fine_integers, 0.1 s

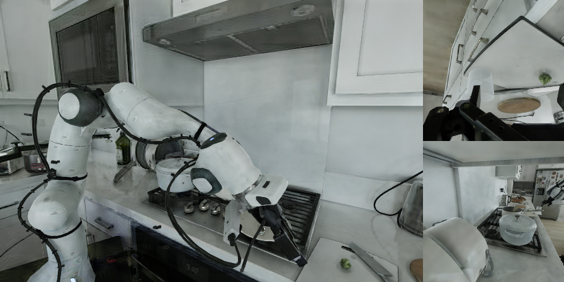R 492 -537 130, 48 -37 -80, 64 77 3, 87. Camera 69 -796 477, 54 83 -17, 84 -55 0
49232,-53730,13021,8660,23545,-2561,8700

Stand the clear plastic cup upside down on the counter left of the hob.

51347,-58980,12072,9241,22651,-3453,8700
